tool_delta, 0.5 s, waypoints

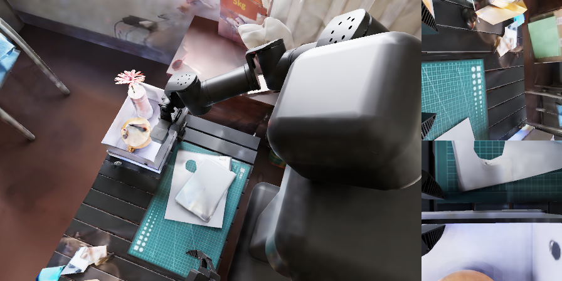R -139 1075 476, -5 99 -13, -93 0 37, 33. L -102 995 13, -71 60 37, 47 1 88, 94. Camera 1102, 0 92 40, 100 0 0

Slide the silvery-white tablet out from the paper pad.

R501492390501504504501 L503512505494496508500
